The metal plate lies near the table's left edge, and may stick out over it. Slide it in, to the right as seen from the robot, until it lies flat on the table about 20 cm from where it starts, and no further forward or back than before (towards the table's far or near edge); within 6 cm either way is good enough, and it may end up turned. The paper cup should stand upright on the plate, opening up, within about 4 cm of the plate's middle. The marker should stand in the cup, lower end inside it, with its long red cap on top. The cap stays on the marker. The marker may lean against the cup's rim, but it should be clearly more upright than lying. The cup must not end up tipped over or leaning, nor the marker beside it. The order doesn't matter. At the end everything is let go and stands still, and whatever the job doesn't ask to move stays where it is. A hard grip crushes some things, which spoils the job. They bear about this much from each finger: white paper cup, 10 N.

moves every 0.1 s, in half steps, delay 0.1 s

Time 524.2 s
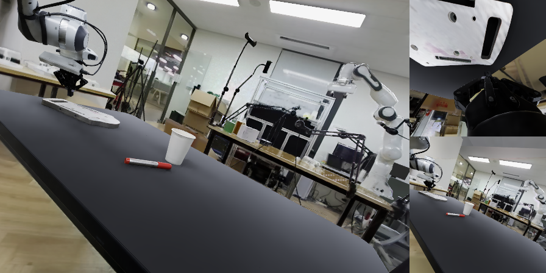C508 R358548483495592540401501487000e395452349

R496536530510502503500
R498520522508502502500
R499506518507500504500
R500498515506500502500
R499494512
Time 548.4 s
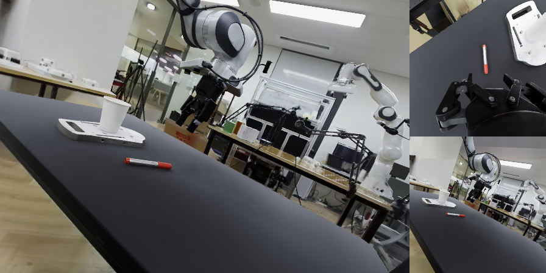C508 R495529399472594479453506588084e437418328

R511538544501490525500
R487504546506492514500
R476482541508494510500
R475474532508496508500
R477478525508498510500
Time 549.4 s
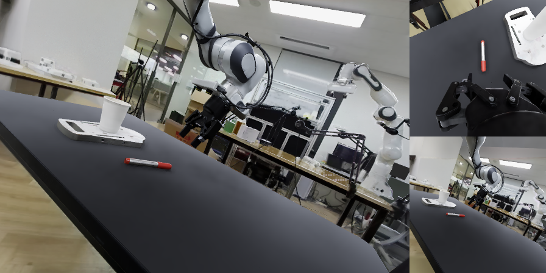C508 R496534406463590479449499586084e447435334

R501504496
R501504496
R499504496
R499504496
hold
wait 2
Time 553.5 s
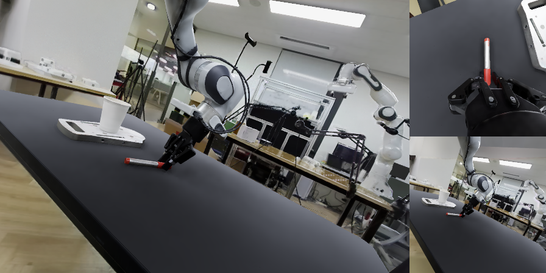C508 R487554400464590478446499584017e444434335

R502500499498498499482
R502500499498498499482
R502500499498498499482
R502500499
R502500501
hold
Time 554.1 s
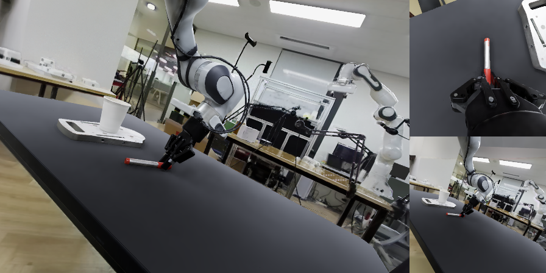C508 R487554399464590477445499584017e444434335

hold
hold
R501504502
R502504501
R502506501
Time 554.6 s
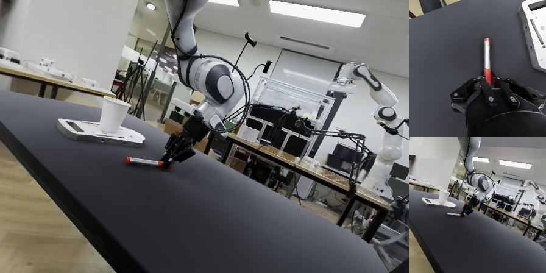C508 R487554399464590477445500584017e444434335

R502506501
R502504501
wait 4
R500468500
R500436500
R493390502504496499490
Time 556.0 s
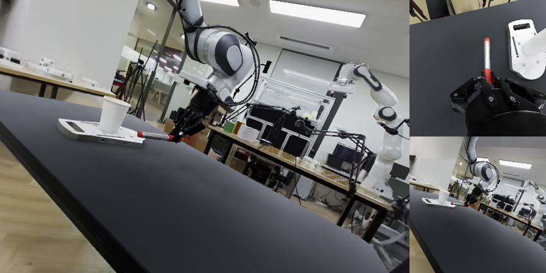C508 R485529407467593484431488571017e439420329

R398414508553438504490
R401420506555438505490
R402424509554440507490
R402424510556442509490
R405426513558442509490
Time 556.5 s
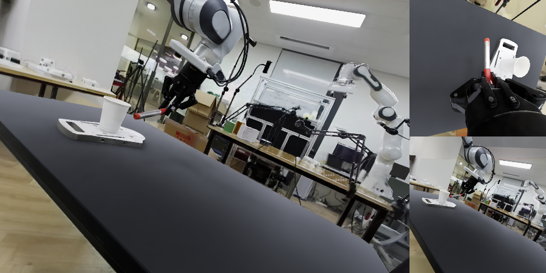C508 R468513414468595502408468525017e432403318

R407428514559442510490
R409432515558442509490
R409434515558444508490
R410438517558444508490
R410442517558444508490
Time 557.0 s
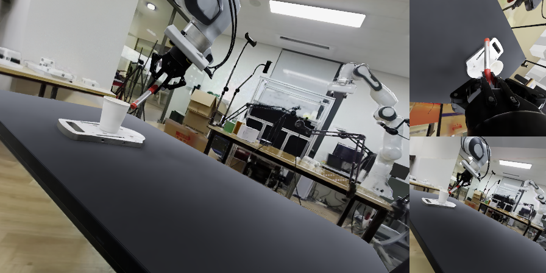C508 R454503420459590517410463479017e428397312

R413446516556444507490
R415450516556444507490
R417452517556444507490
R417454517556444507490
R415456514556444507490
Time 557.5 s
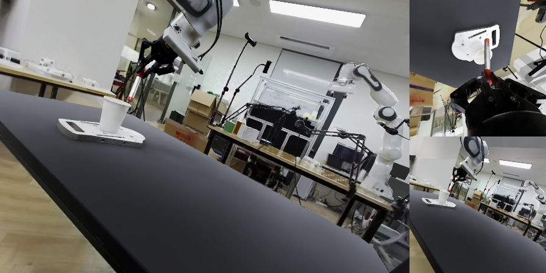C508 R438494427445579528432477430017e427395309

R415458514556444509490
R422464514549448509490
R430468514545454508490
R453478512531472508490
R474484512519486507490
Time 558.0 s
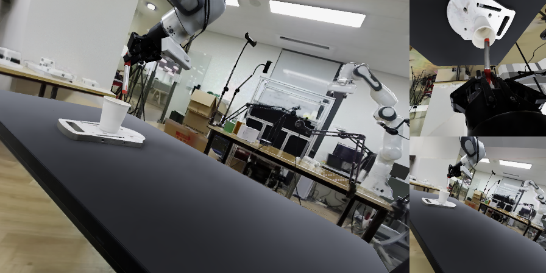C508 R426490429435571528457497410017e427395309

R487490509511496507490
R492492506508500508490
R492492506506502508490
R493492504506502508490
R493496502504502507490
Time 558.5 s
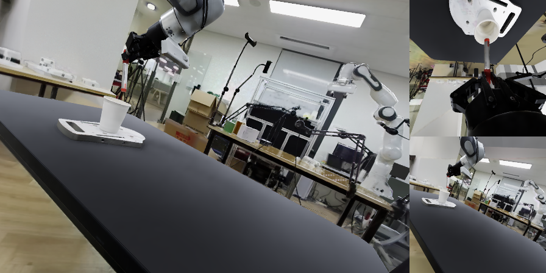C508 R425488430433568530459499409017e428395309

R494498500
R497500497
R497502497
R497502495
R497502495
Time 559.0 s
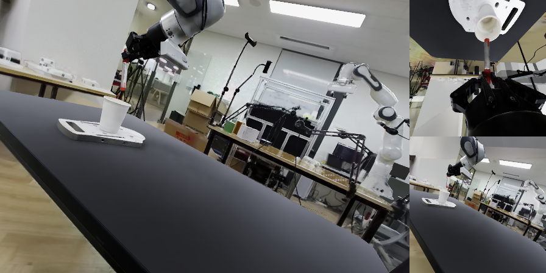C508 R425488431432566530459499409017e428395309

R499502496
hold
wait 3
R503526497
R505554497
R507584498
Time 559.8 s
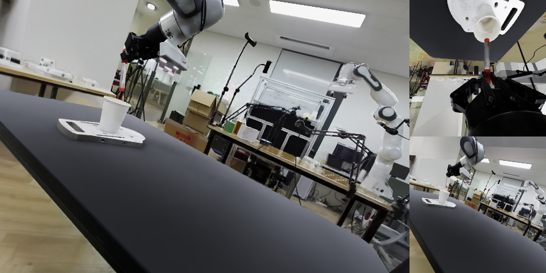C508 R425492429432566530459499409017e429396310

R510604501
R511614505
R512616508
R510602509
R508586510
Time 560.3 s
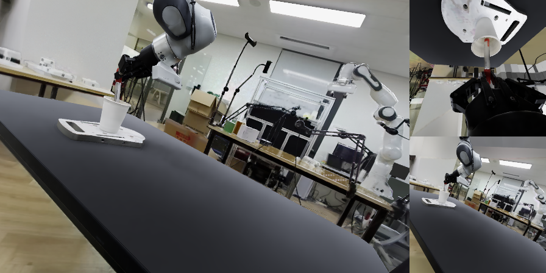C508 R426510428432566530459499409017e432400314

R507564512
R506548514
R504534516
R504526516
R504516518
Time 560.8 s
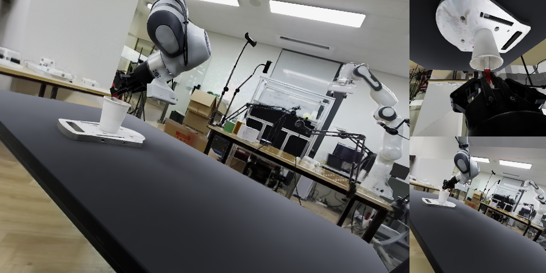C508 R426519427431566530459498409017e435404318

R504512518
R504508518
R504508518
R504508518501500498524
R502506517501500498524
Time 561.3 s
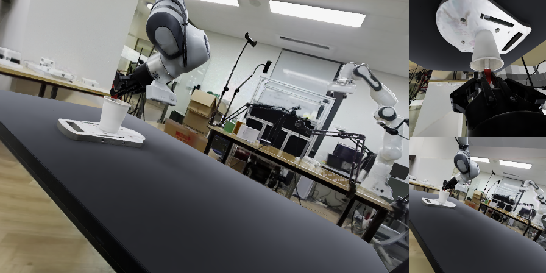C508 R427520428432567530459499409021e435405319

R501506513501500498524
R500506508501500498516
R499504502
hold
hold
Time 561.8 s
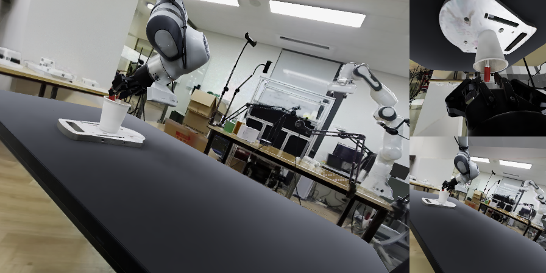C508 R427521430432567531458500409041e435406320

hold
hold
R501498496
R503498497
R501498496
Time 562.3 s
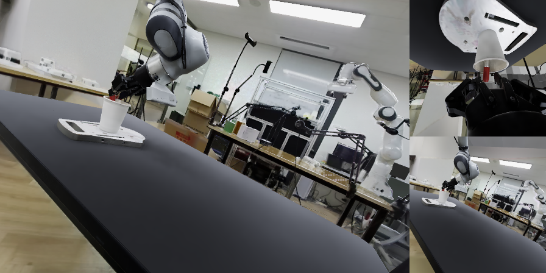C508 R427520430432567531458500409041e435406320

R501498496
R501498496
R501498496
R501498496
R501498496
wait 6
R499500496
R499502496
R499502496
R520478487498500499540
R539454478498500499540
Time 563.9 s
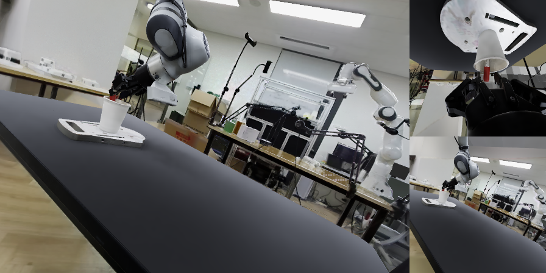C508 R427520430433567531458500409042e435405318

R563424465498498501540
R576400458498500501529
R578398459497500503517
R573404462
R551432472
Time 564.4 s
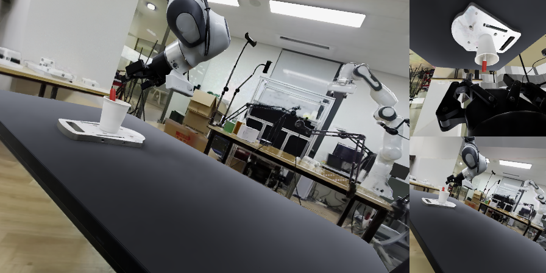C508 R441503422433567531459501409084e435400312

R533458484
R516482496
R506496502
R503500505
R503500505
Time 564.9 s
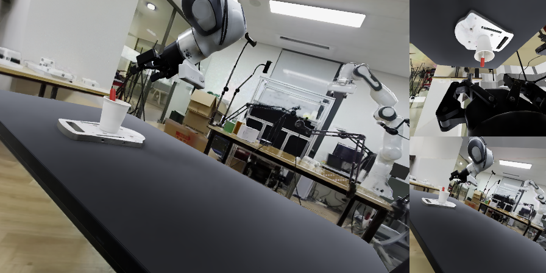C508 R444499421433567531459501409084e434397309

R505500505
R505500505
R504502507
R504504507
R502506507
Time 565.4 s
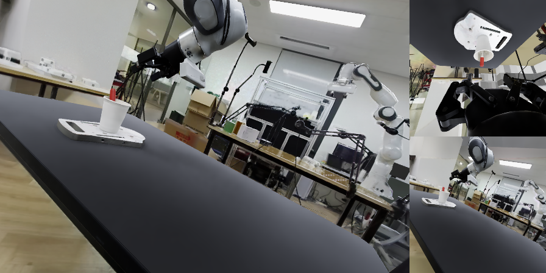C508 R444498421432567530459499409084e435398309

R501506504
R499502504
hold
hold
hold
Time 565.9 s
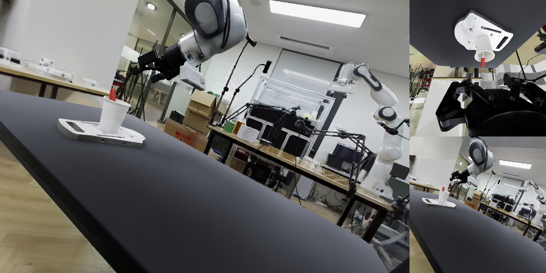C508 R445499422432567530459499409084e436399310

hold
hold
hold
hold
hold
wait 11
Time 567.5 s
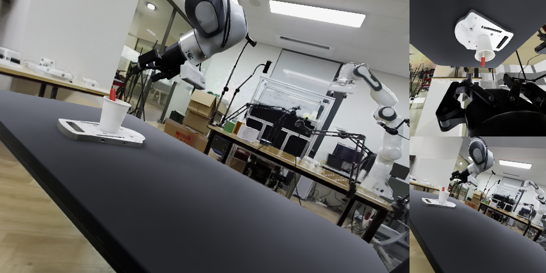C508 R445499422432567530459499409084e436399310

done
